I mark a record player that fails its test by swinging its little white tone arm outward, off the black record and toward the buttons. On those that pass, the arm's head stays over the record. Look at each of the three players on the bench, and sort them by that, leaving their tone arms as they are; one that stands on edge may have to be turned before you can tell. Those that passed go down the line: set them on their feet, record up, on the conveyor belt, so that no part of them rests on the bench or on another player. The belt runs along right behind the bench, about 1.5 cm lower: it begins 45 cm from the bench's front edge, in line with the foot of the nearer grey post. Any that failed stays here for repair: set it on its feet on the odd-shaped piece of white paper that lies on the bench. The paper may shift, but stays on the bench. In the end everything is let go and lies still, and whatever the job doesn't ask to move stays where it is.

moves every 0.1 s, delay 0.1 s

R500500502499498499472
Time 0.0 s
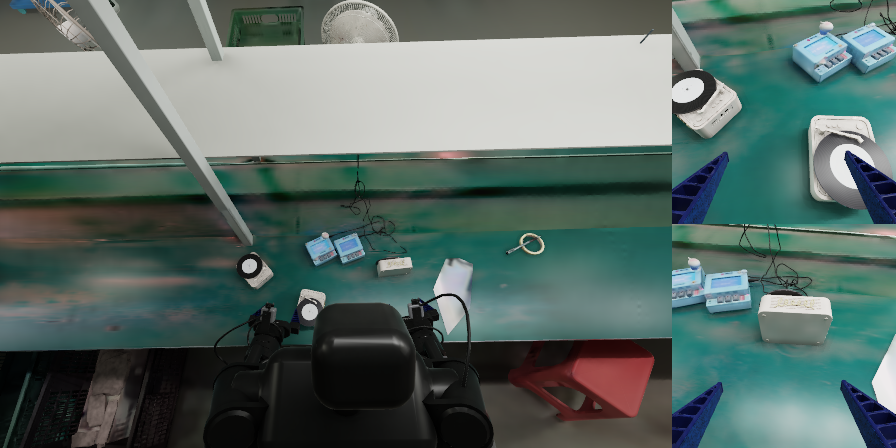C564 R554775308485554582598499519104e576716189 L448778306513555582599501484104e432717186

R500500503499497498472
R500499508498494496484
R499500511496491494500
R499497516495487492500
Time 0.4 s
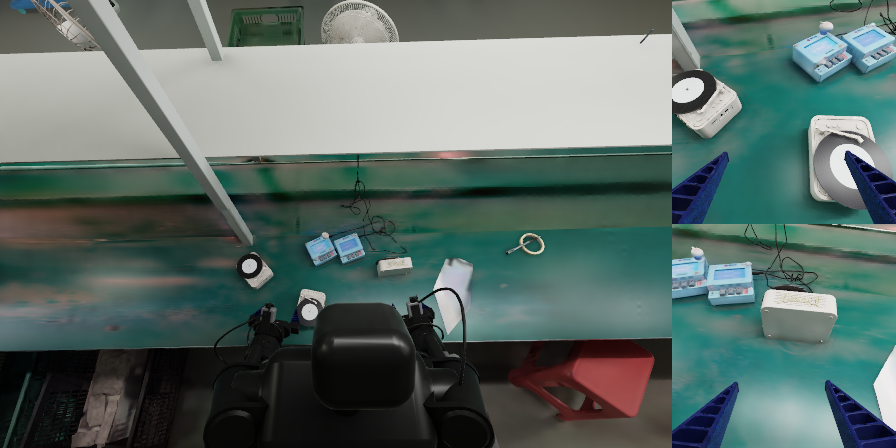C564 R554777310481559578596495527077e583718195 L448778306513555582599501484104e432717186

R498497517494485491500
R499497519495485490500
R498498519495485490500
R499499519494485490500
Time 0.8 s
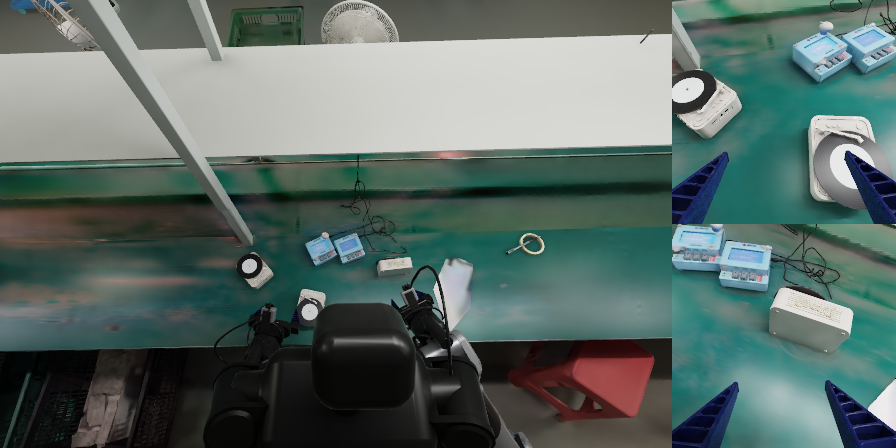C564 R553777315474568568589488545077e595722209 L448778306513555582599501484104e432717186

R500499519494485490500
R499499518494485490500
R498500517494485490500
R499500518494485490500
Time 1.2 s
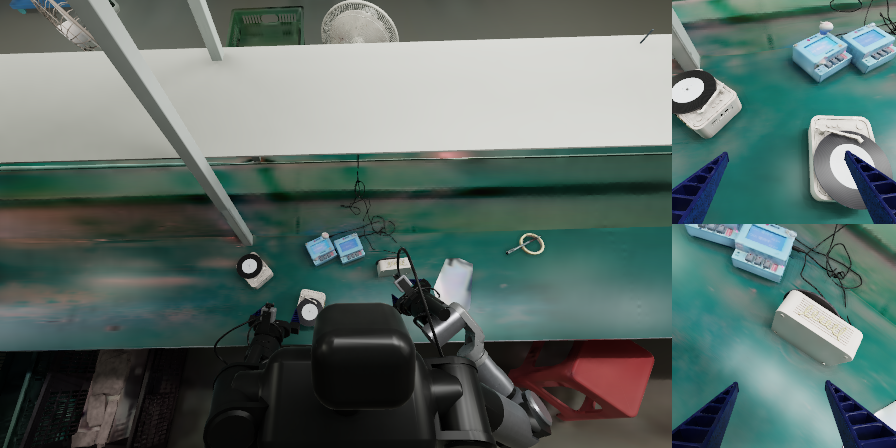C564 R552777322471578555574482564077e606723230 L448778306513555582599501484104e432717186

R499500518493485490500
R499500518493485490500
R499500518494485490500
R500500518494486490500
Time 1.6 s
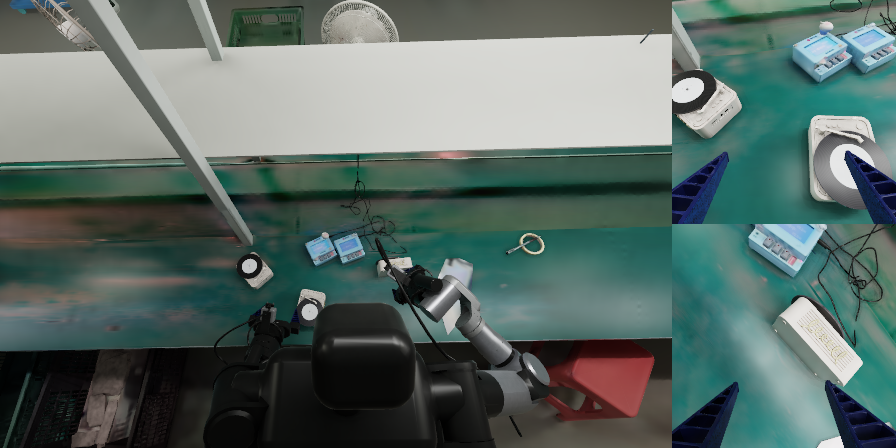C564 R551777329472588539553480583077e608720253 L448778306513555582599501484104e432717186

R500501517493486490500
R500501517493485490500
R499500517493485490500
R498500517493486490500
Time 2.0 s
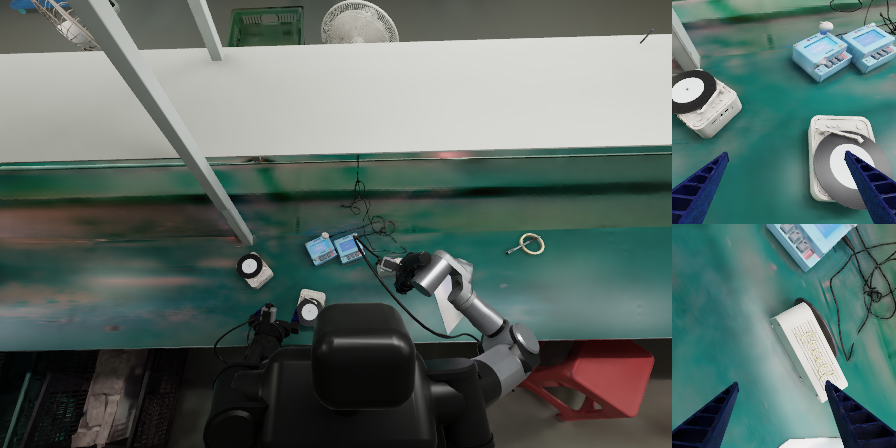C564 R551778334478594526534483593077e605717269 L448778306513555582599501484104e432717186

R498500517493486491500
R499501517493486491500
R500501516493487491500
R499501510496492494500e490485523
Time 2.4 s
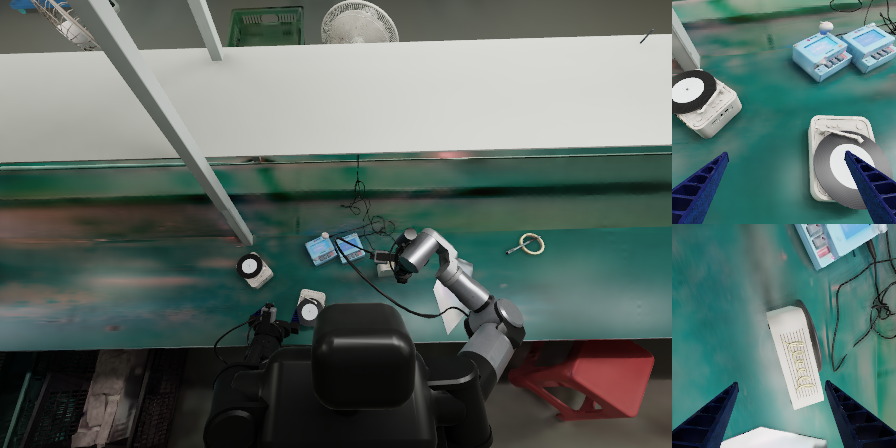C564 R551778342488599511509491599077e598713284 L448778306513555582599501484104e432717186

R499500508497494495500e493484518
R502501508496493494500
R500500508496493495500
R500500506497494496500
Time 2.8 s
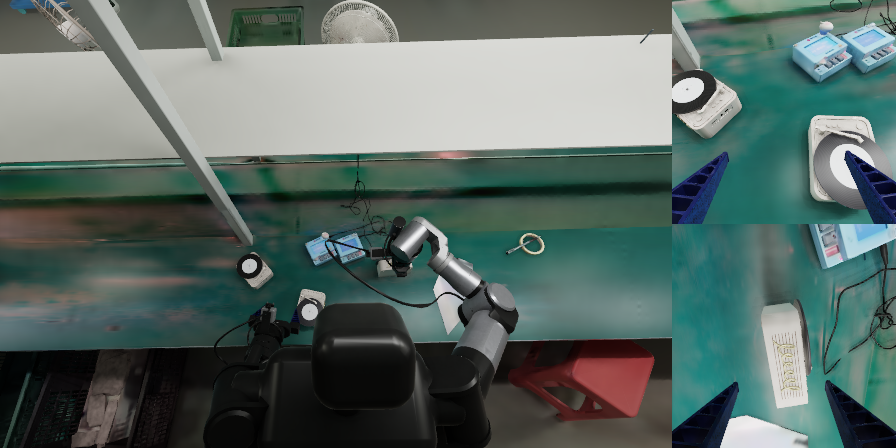C564 R551778345494600505499495600077e593708292 L448778306513555582599501484104e432717186

R500500506498494497500e493487512
R499501506497494497500e493485513
R502500508497495495500
R500500505498497497500
